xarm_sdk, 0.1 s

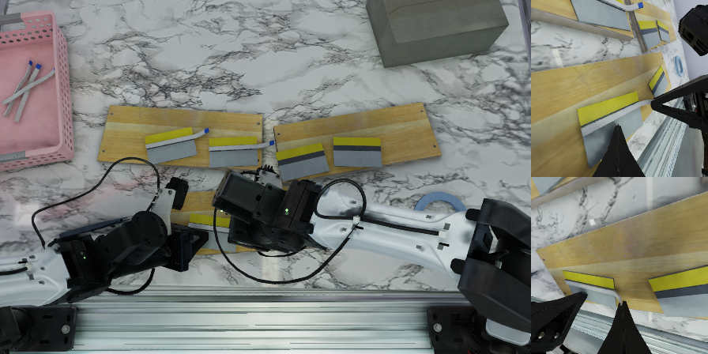R 158 10 41, 4 32 -95, -17 -93 -32, 0. L 154 90 28, 31 -66 -69, -26 -75 60, 0. Camera 8 -10 849, 30 -1 -95, 0 -100 1
right.set_servo_cartesian([158.2, 10.0, 41.0, -161.5, 0.7, -9.9])
right.set_gripper_position(4)
left.set_servo_cartesian([153.9, 89.7, 28.0, 138.7, -23.8, 0.3])
left.set_gripper_position(0)

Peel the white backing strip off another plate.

right.set_servo_cartesian([164.3, 36.4, 72.2, -154.9, 0.0, -13.4])
right.set_gripper_position(0)
left.set_servo_cartesian([151.5, 93.6, 26.1, 139.8, -23.3, -0.7])
